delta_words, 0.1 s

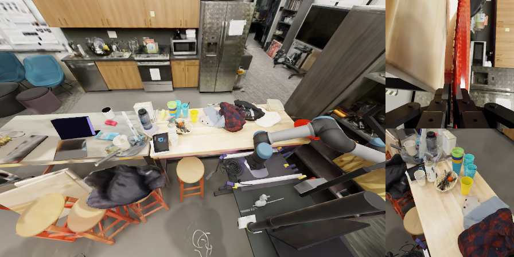R 1187 891 690, -59 19 79, -11 -98 15, 3. Camera 980, 0 75 66, 100 0 0

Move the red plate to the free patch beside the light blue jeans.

R left 1 up 76 tipaway 0 close 3
